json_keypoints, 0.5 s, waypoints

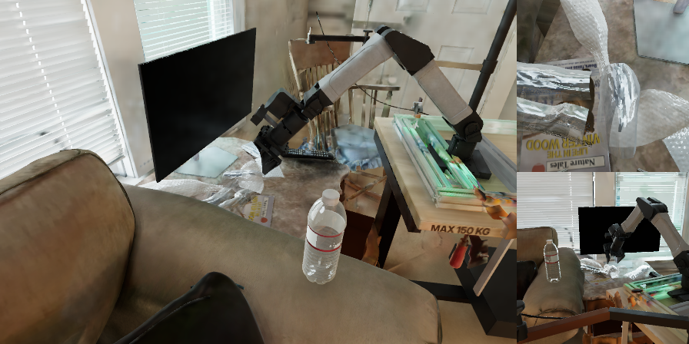R 536 145 128, 64 9 -77, 10 -99 -4, 66. Camera 305 924 638, 27 -79 -55, -95 -32 0
{"arm": {"points": [459.4, 133.8, 220.3, 531.6, 188.0, 130.2, 540.0, 102.1, 126.7]}}

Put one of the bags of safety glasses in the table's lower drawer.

{"arm": {"points": [469.3, 127.6, 221.4, 545.8, 178.8, 132.9, 550.2, 91.3, 129.5]}}
